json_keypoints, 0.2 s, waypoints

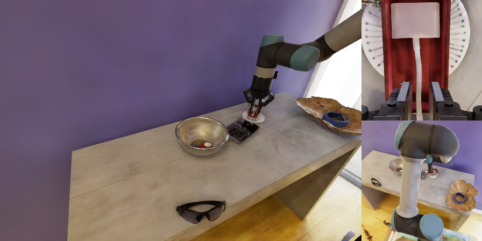R 576 138 72, -1 0 -100, -89 -46 1, 15. Camera 138 768 477, 73 -40 -56, -49 -87 -1
{"arm": {"points": [576.5, 138.7, 191.6, 591.0, 146.3, 71.5, 560.4, 130.3, 71.8]}}

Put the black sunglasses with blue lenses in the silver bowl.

{"arm": {"points": [566.2, 155.7, 254.5, 588.5, 173.7, 134.4, 543.8, 136.5, 134.7]}}
